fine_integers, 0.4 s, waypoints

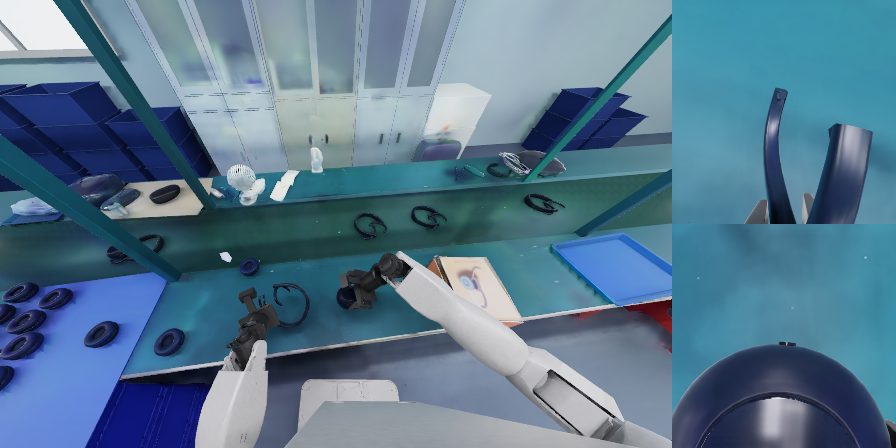R 398 22 112, -14 60 -79, 98 20 -2, 80. L 359 312 93, 63 20 -75, 41 -91 11, 14. Base. Camera 160 62 775, 65 1 -76, 0 -100 -1
39794,2192,11156,-16296,-19747,-5380,7993,35870,31180,9294,-28126,-6645,-10963,1367,0,0,0

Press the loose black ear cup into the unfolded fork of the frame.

40804,5271,14631,-14060,-18532,-6284,3920,36557,30365,11003,-29522,-3650,-11551,0,0,0,0
